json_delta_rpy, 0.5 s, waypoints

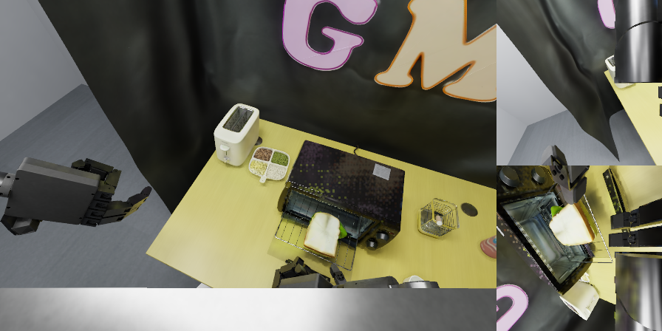R 194 -197 143, 85 -37 -38, -32 -93 20, 64, tips -106 -39 151, -135 -104 152, -114 -125 153, -51 -80 41, -34 -101 42. L 354 402 364, 90 29 -33, 29 -96 -4, 163, tips -105 6 160, -199 182 118, -177 207 118, -47 84 40, -29 104 40. Base. Camera 36 0 850, 59 0 -81, 0 -100 0

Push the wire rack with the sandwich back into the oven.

{"right": {"position": {"x": 6.4, "y": -4.4, "z": -18.5}, "rotation": {"roll": -1.4, "pitch": 0.3, "yaw": 0.5}, "grip": 0.37, "index": {"index_x": 1.2, "index_y": 1.2, "index_z": -0.1}, "middle": {"middle_x": 1.2, "middle_y": 1.3, "middle_z": -0.1}, "ring": {"ring_x": -0.2, "ring_y": -0.1, "ring_z": -0.4}, "little": {"little_x": -0.6, "little_y": -0.3, "little_z": -1.8}}, "left": {"position": {"x": -0.3, "y": 0.5, "z": 0.6}, "rotation": {"roll": 0.0, "pitch": -0.1, "yaw": -0.1}, "thumb": {"thumb_x": 0.1, "thumb_y": -0.3, "thumb_z": 0.0}, "ring": {"ring_x": -0.3, "ring_y": 0.3, "ring_z": -1.0}, "little": {"little_x": -0.4, "little_y": 0.3, "little_z": -1.4}}, "base": {"forward": -0.2, "left": 0.0, "turn_left": -0.1}}
